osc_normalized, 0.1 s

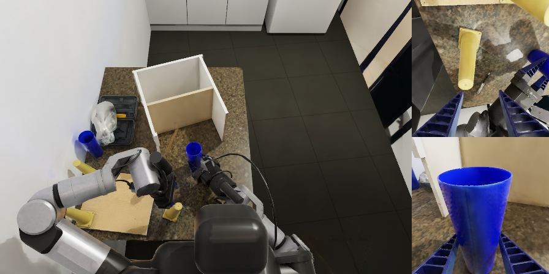R 487 53 70, 77 60 -22, 61 -79 0, 58. L 283 126 193, 6 -19 -98, 99 -13 9, 57. Camera -33 40 1172, 49 -3 -87, -3 -100 2

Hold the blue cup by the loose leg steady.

[-0.001, -0.008, -0.017, -0.003, 0.016, -0.001, -0.65, -0.011, 0.000, -0.006, 0.026, 0.009, -0.027, -0.12]
